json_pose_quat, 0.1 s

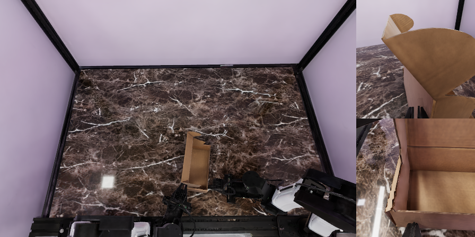R 147 -66 25, 13 88 -45, 99 -15 0, 3. L 153 39 105, 93 -36 -8, -36 -93 -3, 3. Camera 40 58 908, 42 0 -91, -1 -100 -1
{"right": {"position": [0.147, -0.066, 0.025], "rotation": [0.344, -0.645, -0.555, -0.397], "gripper": 0.003}, "left": {"position": [0.153, 0.039, 0.105], "rotation": [0.115, 0.722, -0.143, 0.667], "gripper": 0.003}}

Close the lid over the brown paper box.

{"right": {"gripper": 0.002}, "left": {"position": [0.153, 0.035, 0.109], "rotation": [0.118, 0.722, -0.137, 0.668]}}
